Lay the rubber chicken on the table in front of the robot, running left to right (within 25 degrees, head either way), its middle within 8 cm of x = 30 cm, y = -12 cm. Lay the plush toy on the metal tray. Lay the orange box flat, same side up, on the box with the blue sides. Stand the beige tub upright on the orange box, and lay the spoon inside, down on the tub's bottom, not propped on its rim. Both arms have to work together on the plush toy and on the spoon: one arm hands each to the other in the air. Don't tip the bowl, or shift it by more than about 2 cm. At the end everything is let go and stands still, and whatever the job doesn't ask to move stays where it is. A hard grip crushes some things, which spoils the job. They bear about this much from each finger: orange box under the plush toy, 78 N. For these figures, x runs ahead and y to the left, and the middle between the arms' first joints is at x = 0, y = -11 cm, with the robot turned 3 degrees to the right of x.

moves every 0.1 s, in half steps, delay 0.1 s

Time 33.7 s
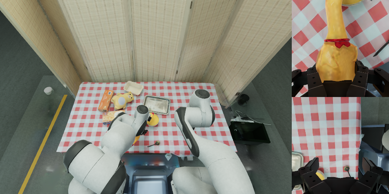C556 R572729352501600496497496400085e569642237 L488773356488599497580508441054e461636273

L533504508482554490490
L528508512484554491490
L527512514484556491490
L526518515484556491490
L525522517484556491490
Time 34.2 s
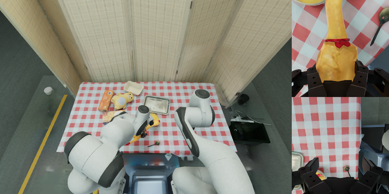C556 R572729352501600496497496400085e569642237 L490778353488599491556499417054e459636282

L524526522484554491490
L523528526485554490490
L522536528488544489490
L521542529490534490490
L518530530492522490490
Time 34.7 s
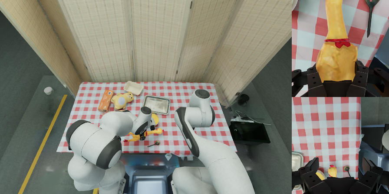C556 R572729352501600496497496400085e569642237 L491785352485598486527491404054e455637295

L520528531494512491490
L518522534497504493490
L514518536
L515516535
L516510533
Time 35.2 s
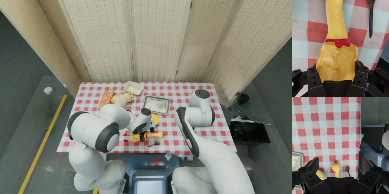C556 R572729352501600496497496400085e569642237 L491793351486598483519486403054e451641307

L516508533e502512526
L518506534
L518504534
L519504535
L520500534
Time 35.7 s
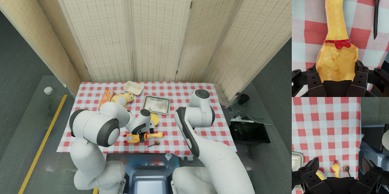C556 R572729352501600496497496400085e569642237 L491797351487598482519485403054e451643312

L520496534505498496490
L522494535505498496490
L522494535503498495490
L522494535503498495490
L522494535503498495490
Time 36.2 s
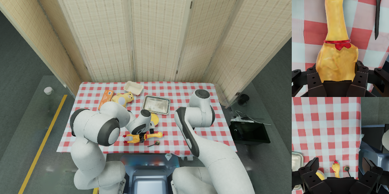C556 R572729352501600496497496400085e569642237 L491798351486597483519486403054e451643312

L522494535503498495490
L520494534503498495490
L520494534503498495490
L520494534503498495490
L520494534503498495490
L520494534503498495490
L520494534503498495490
L520494534503498495531
L520494534503498495531
L520492534503498495531
L500500500500500500522
L500500500500500500509
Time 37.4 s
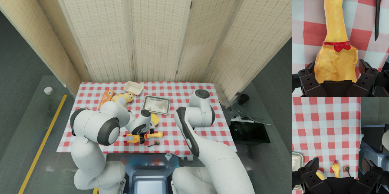C556 R572729352501600496497496400085e569642237 L491798351487598482519485403080e451643313

hold
L498494503
L498492506
L498492506
L499476512
L500460514
L506422523
L510384534
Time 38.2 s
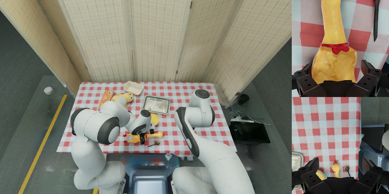C556 R572729352501600496497496400085e569642237 L492798350487597481519484403085e451643312

L494366569512498504500
L475362599524496507500
L459390608530494506500
L454418602528492505500
L453442592525492503500
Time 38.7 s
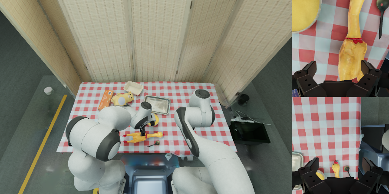C556 R572729352501600496497496400085e569642237 L491781364486599491523495403085e453638299

L463462571518496503500
L465468575520494502500
L465466583524492504500
L464462594528492505500
L473466578522492503500
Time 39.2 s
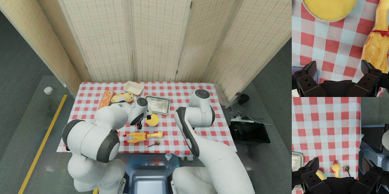C556 R572729352501600496497496400085e569642237 L484776377484599504526508404085e453637296

L473468581520492502500
L471470587522492500500
L466468598525492503500
L472474583519492501500
L472474586519492501500
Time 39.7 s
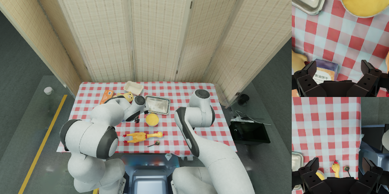C556 R572729352501600496497496400085e569642237 L478772390481597518530523408085e450637298

L472472590522492500500
L469466600526490501500
L474470584522492500500
L473468588522492500500
L470466593523492502500
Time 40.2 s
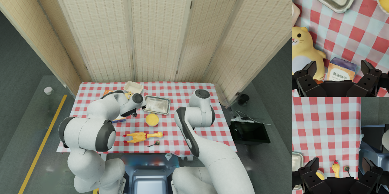C556 R572729352501600496497496400085e569642237 L472769403479593529534535413085e447639303

L465462603526492501500
L473466588522492500500
L473474591522492500500
L473480591523492502500
L475482592523494502500
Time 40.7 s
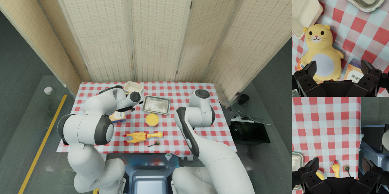C556 R572729352501600496497496400085e569642237 L465766416476588540538547420085e444641309

L480484586520494502500
L488482570516496501500
L492486560512496501500
L494488551509498501500
L494490547507498500500
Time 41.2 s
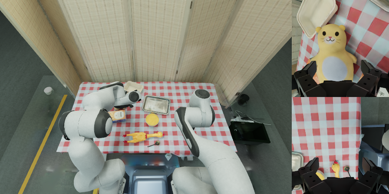C556 R572729352501600496497496400085e569642237 L462768425474585547540553425085e441645316

L494490544506500502500
L494488544
L495486543506500502500
L495484543506498502500
L495484543506498502500
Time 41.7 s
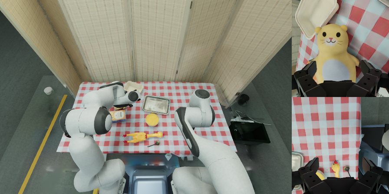C556 R572729352501600496497496400085e569642237 L460772428474585547540553425085e440647320

L495480538506498502500
L498476535506498502500
L497472532508498503500
L498470530508498503500
L498468528508498503500
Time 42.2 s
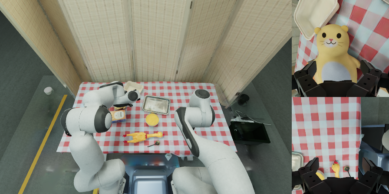C556 R572729352501600496497496400085e569642237 L460774430475585546540553425085e439648322

L498468528508498503500
L497472525506500502500
L497478515
L497488505e512496494
L497494498e512496494
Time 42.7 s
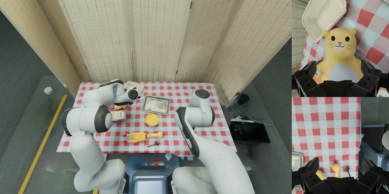C556 R572729352501600496497496400085e569642237 L460770434474583549540555427085e439648322

L499498494
L502496494
L500494493
L499494494
L498496492
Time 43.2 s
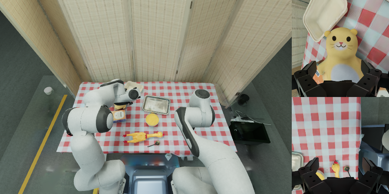C556 R572729352501600496497496400085e569642237 L460770434473583550539556427085e440648322

L501500491
L500504490
L500506490
L500504493
L501502496
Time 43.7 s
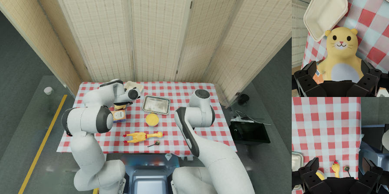C556 R572729352501600496497496400085e569642237 L460770433474583549540556427085e441648321

hold
hold
hold
hold
hold
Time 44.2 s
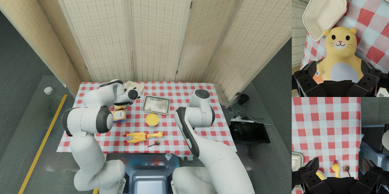C556 R572729352501600496497496400085e569642237 L460770433474583549540556427085e441648321

hold
L495520511
L490542522499498502500
L484562533
L484578545
L489568548
L491564555
L494556554
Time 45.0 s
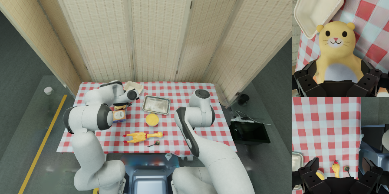C556 R572729352501600496497496400085e569642237 L456777434473584546540553425085e440651326

L494548554
L497538547
L498534545
L498530542
L499530540
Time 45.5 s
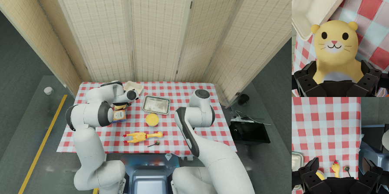C556 R572729352501600496497496400085e569642237 L455783437473585546540553425085e438656331

L497530539
L497532539
L497532539
L498528538
L501524534
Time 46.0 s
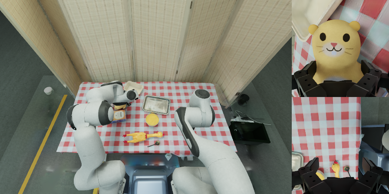C556 R572729352501600496497496400085e569642237 L454786439473585546540553425085e438658333

L503520531
L502518528
L502518528
L503516524
L502514518
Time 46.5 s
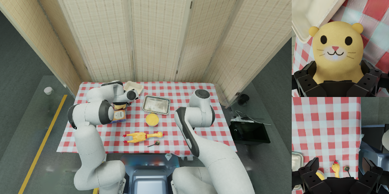C556 R572729352501600496497496400085e569642237 L454787442473584547540555426085e437660335

L499508512
L499504504
hold
hold
L499498497
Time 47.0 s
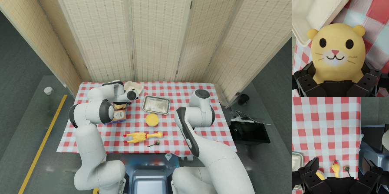C556 R572729352501600496497496400085e569642237 L454789444473583548540555427085e437662337

L499496497
L499496497
L499496497
L499496497
L499496497
L499496497
L499496497498500499460
L499496497498500499460
L499498497497500501460
L499500494497498501460
L499500494497498501460
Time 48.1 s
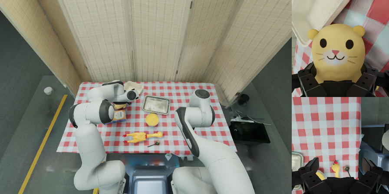C556 R572729352501600496497496400085e569642237 L454789444473583549540556427077e437662337

L499500494497498501460
L499500494
L499500494
L498500496
L498500496
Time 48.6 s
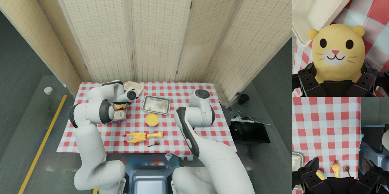C556 R572729352501600496497496400085e569642237 L454789444473583548541555427077e437662337

L498500496
hold
hold
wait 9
R481500516503506507500 L499472497
R463500533505512513500 L502444497
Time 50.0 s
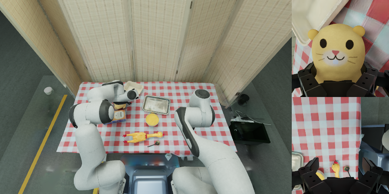C556 R572729352501600496497496400085e569642237 L454789444473584547540555427077e437661336

R441498554508518523500 L512422494498508499490
R425500570511522527500 L521404490497514498490
R438502562505516521500 L521418495498512499490
R437502566504518522500 L531428487495522497490
R431502571505520525500 L540442481489532495490
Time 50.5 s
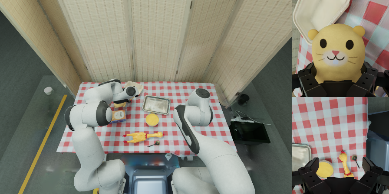C556 R563729359491600502489501401085e570641239 L456779441476586545537551422077e436656331

R444500563505518521500 L536460486492528494490
R439500567506518523500 L542460485490532493490
R432500570506520526500 L547458484488534492490
R443500561505516521500 L541462490491528492490
R440500566504518522500 L545456487491532492490
